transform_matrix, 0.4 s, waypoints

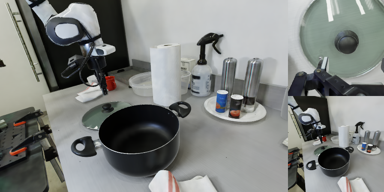R 474 -42 122, 1 2 -100, 26 97 2, 87. Camera 260 -671 372, 51 75 -42, 79 -60 -11
matrix: -0.966 0.259 0.011 0.474 0.259 0.966 0.017 -0.042 -0.006 0.019 -1.000 0.122; gripper: 0.087

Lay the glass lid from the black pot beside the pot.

matrix: -0.963 0.270 0.001 0.468 0.270 0.963 0.004 -0.044 0.001 0.004 -1.000 0.153; gripper: 0.088
